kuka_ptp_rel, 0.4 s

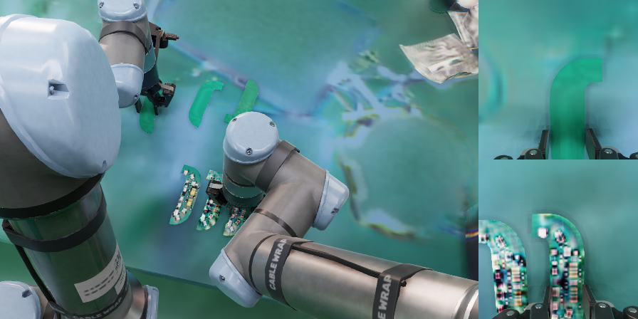R joints -25 -101 -130 -39 90 70, 303 26 15, 0 0 -100, -9 -100 0, 32. L joints -78 -107 -122 -41 90 8, 498 279 15, 0 0 -100, 7 -100 0, 39. Camera -2 3 861, 44 5 -89, 20 -98 4

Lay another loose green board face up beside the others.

R: GRIP(17.4)
L: GRIP(38.9)
